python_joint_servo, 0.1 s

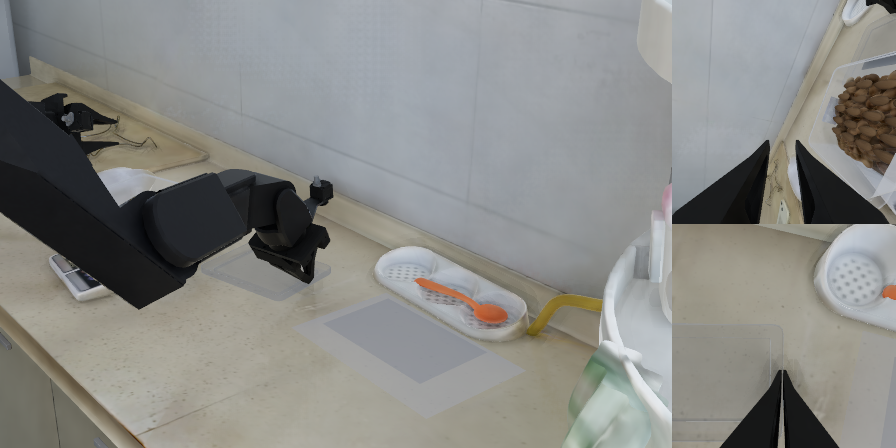R joints -42 4 49 -51 -36 -19 51, 589 -51 21, 47 11 -87, 24 -97 0, 2. L joints 6 -40 -37 118 -31 3 -49, 418 212 208, 98 2 -21, -19 -38 -91, 29. Camera -137 -1043 621, 57 72 -39, 79 -62 0
right.servo_j([-0.725, 0.074, 0.858, -0.896, -0.632, -0.338, 0.894])
right.gripper.move(0.002)
left.servo_j([0.106, -0.694, -0.650, 2.051, -0.548, 0.053, -0.854])
left.gripper.move(0.029)

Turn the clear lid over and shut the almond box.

right.servo_j([-0.720, 0.133, 0.848, -1.000, -0.631, -0.347, 0.952])
right.gripper.move(0.000)
left.gripper.move(0.030)
